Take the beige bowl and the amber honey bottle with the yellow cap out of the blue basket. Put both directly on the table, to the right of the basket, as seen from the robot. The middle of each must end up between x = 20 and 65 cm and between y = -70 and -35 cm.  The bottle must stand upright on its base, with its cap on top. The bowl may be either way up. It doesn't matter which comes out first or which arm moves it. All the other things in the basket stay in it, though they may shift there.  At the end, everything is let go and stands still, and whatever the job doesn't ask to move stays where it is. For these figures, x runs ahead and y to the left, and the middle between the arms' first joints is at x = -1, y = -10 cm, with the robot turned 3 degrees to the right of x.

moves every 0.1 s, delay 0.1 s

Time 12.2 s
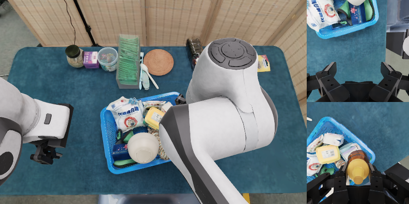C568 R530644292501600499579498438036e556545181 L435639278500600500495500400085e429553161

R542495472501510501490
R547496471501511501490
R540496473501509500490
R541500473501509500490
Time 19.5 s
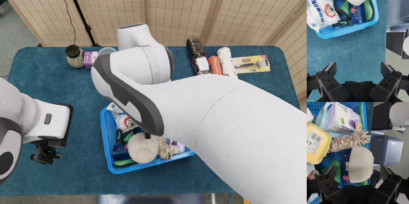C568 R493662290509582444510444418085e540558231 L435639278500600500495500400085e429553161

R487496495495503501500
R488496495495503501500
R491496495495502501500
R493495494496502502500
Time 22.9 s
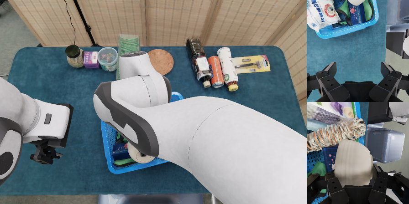C568 R490673276505581442506442419054e540555227 L435639278500600500495500400085e429553161

R501478488500499500476
R502476489500499500486
R502476488499500499470
R502477490499500499481
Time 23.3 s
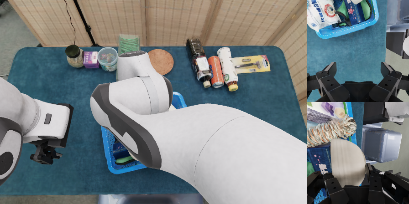C568 R490668273505582442507442419030e541553222 L435639278500600500495500400085e429553161

R502480490499500499472
R501484493499500500485
R500489495499500500488
R501493496498500499492
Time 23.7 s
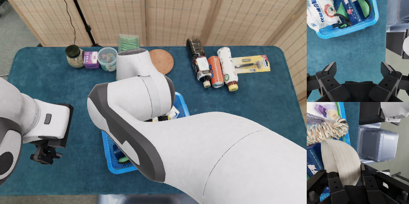C568 R490663271504582443507443418008e542551218 L435639278500600500495500400085e429553161

R501495497498500499492
R500496497498500499492
R500496497
R500496498
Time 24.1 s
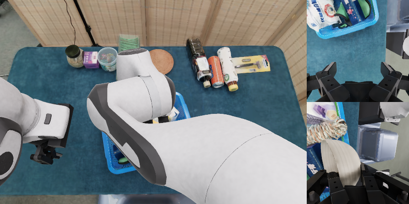C568 R490662270504582443507443418008e542550217 L435639278500600500495500400085e429553161

R500496498
R499497500
R499497501
R499498502
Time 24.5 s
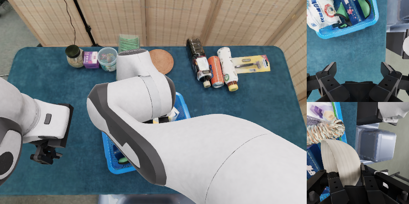C568 R491662269505581442506442419008e542550217 L435639278500600500495500400085e429553161

R499498502
R499499502
hold
hold
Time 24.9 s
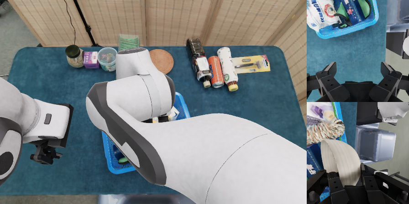C568 R490661269505581442506442419008e542550217 L435639278500600500495500400085e429553161

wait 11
R501490505503498502492
R503479509507496503492
R516469517514493506492
R531460523519489508492
R546468524520489507492
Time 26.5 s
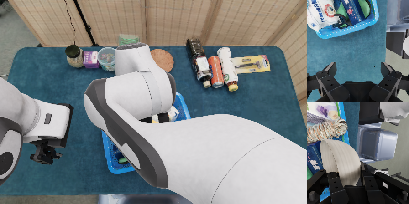C568 R490657272503584446510446417008e543549215 L435639278500600500495500400085e429553161

R556481521520490506492
R560495517518492504492
R548504509513493502492
R547507509512493501492
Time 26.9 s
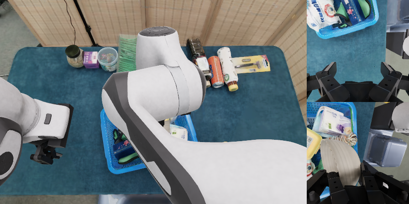C568 R502649280499591459519460410008e547546204 L435639278500600500495500400085e429553161

R547508511513492501492
R552507514514492502492
R543504510512493501492
R546502510512493501492
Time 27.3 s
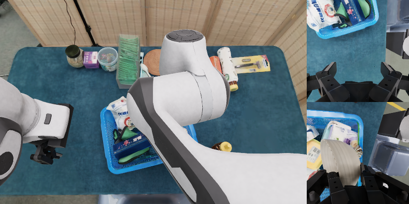C568 R513651283498594467524468408008e550545199 L435639278500600500495500400085e429553161

R547502511513493501492
R552503513514492501492
R544502508512493500492
R545502508512493500492
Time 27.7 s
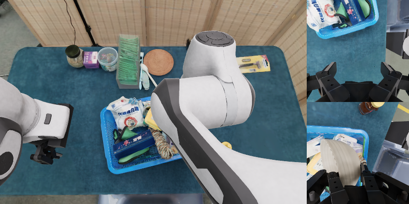C568 R524652288495597475529477407008e552545195 L435639278500600500495500400085e429553161

R546502509513493500492
R551502512514492501492
R543501508512493500492
R545501508512493500492
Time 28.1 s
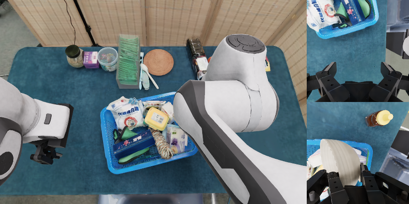C568 R535653292492598483533486406008e554545192 L435639278500600500495500400085e429553161

R546502509512493500492
R550502511513492500492
R541501507511493499492
R542503507512493499492
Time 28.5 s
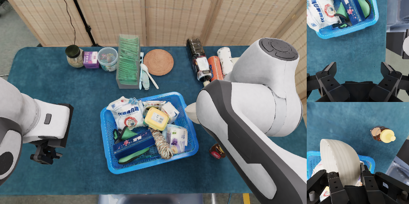C568 R547654296489599491536496407008e555545191 L435639278500600500495500400085e429553161

R542504508513492500492
R546505510514492501492
R537504505511494500492
R536508506512494502492
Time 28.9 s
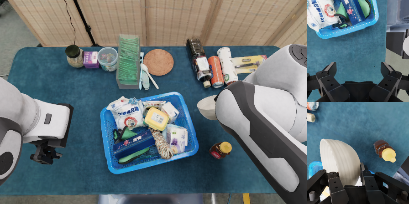C568 R559656299488599500541505409008e557545191 L435639278500600500495500400085e429553161

R534513508513493503492
R537519511515492504492
R530517508511494502492
R529525508511494502492
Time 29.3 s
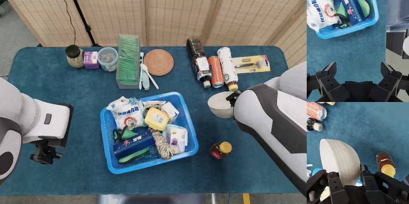C568 R569659302483598510545517412008e559545191 L435639278500600500495500400085e429553161

R526532511512493502492
R528539513514492503492
R523533509510494501492
R520538507510494500492
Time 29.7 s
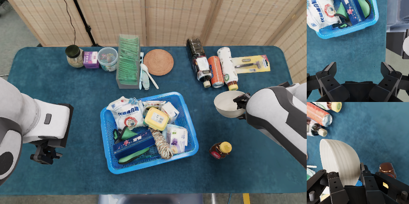C568 R576666304477595520548529417008e561545196 L435639278500600500495500400085e429553161

R515540508511494500492
R514546508512493500492
R513538505508494498492
R513542503507494497492
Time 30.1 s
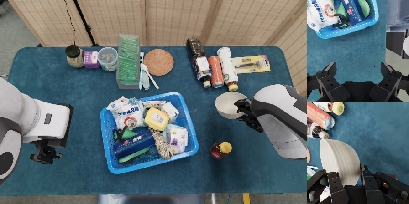C568 R579677306471591530549541423008e561546206 L435639278500600500495500400085e429553161

R510543505508494498492
R509544506509494499492
R510537505506495498492
R509535504504496498492
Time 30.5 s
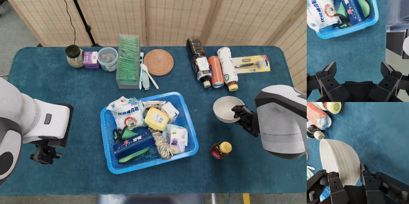C568 R580688306468588536551548429008e560549216 L435639278500600500495500400085e429553161

R507531505504496498492
R505527505505496499492
R505522503504497499492
R505520502502497499492
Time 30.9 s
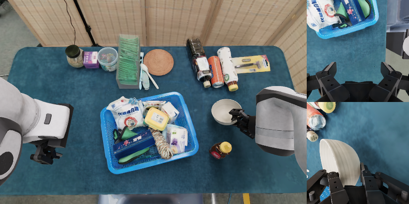C568 R581696306467586539553551432008e560552225 L435639278500600500495500400085e429553161

R505518502
R504516502
R504513502
R504513501
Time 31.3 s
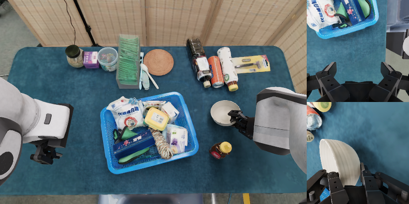C568 R581700307467586539553551433008e560554228 L435639278500600500495500400085e429553161

R504514501
R504515500
R504514500
R504512500
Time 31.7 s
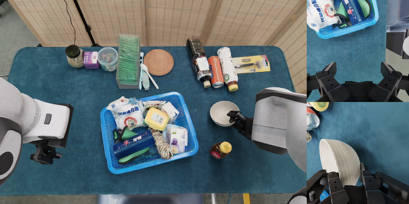C568 R581702307467586539554551433008e560556231 L435639278500600500495500400085e429553161

R504509501
R504507501
R504506500
R503506500
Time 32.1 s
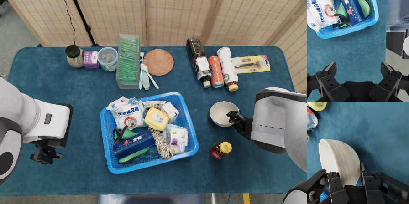C568 R581703307467586539554551433008e560556232 L435639278500600500495500400085e429553161

R503506499
R503505499
R502504499
R501502500
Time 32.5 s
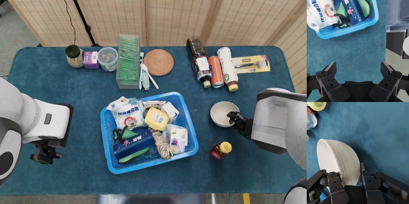C568 R582704307467586540555552434008e561557232 L435639278500600500495500400085e429553161

hold
hold
hold
hold
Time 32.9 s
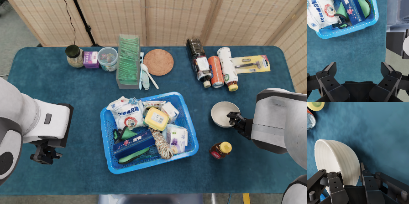C568 R582705307467586539555551434007e561557233 L435639278500600500495500400085e429553161

hold
R500499500500500500540
R500499500500500500540
R500498500500500500540
R500497500500500500531
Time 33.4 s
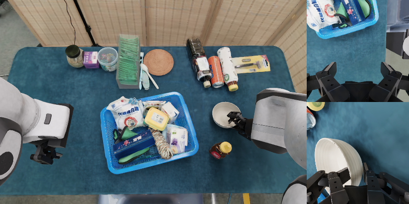C568 R582705307467586539555551434024e561557233 L435639278500600500495500400085e429553161

R501489498500500500525
R503480495500500500514
R506467491500500500514
R508454487500500500509
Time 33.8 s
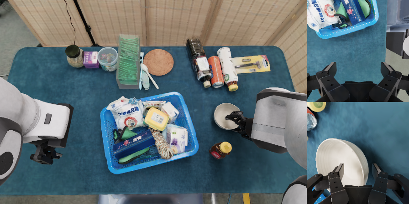C568 R583704307467586539555551434055e561557232 L435639278500600500495500400085e429553161

R508438483500501500517
R506427479500501501510
R503422477501501501517
R501422476501501501509
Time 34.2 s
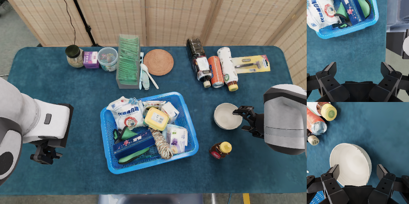C568 R587690307468587538556550434072e562551221 L435639278500600500495500400085e429553161

R498435476501500501512
R497449477
R495470479
R495486481
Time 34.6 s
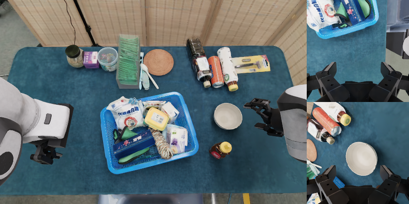C568 R589671305469586541555551434084e563546203 L435639278500600500495500400085e429553161

R495496483
R495500484
R495499486
R496497488
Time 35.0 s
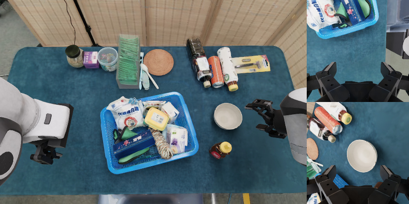C568 R588670303468586540555551434085e563545199 L435639278500600500495500400085e429553161

R497494492
R498494495
R499495498
hold
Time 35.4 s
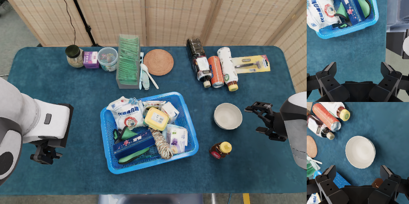C568 R587669301467586539555551434085e563545196 L435639278500600500495500400085e429553161

hold
R501503501
R501503501
R501503501
R502503502
R502503502
R502503502
R502503502
R502503502
R502503502
R502503502
R502502502
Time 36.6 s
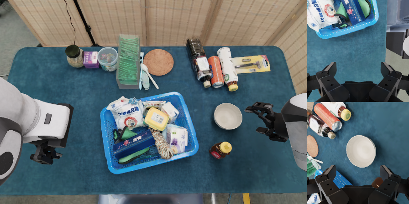C568 R587669300467586540555551434085e563545195 L435639278500600500495500400085e429553161

R502502502
R502500502
R501500502
R501499502
